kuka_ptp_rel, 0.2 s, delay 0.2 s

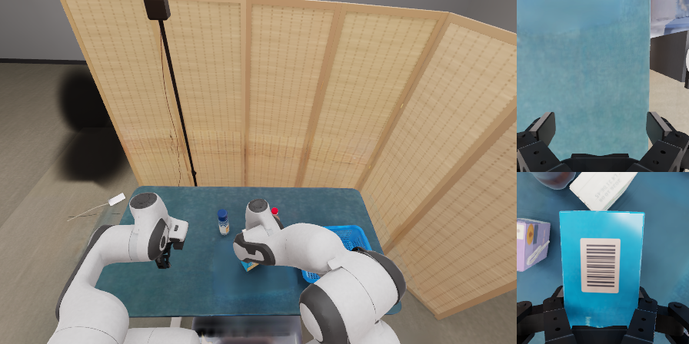R joints 16 0 13 -143 -1 143 40, 409 -21 149, 1 0 -100, -82 -57 -1, 51. L joints 3 -47 5 -159 4 111 50, 297 292 298, 0 0 -100, -100 0 0, 85. Camera -85 -13 1155, 69 0 -72, 3 -100 3

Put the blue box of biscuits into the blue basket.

R: PTP_REL {A1 -0.06, A2 0.11, A3 0.05, A4 0.06, A5 0.01, A6 0.03, A7 0.00}
R: GRIP(10.6)
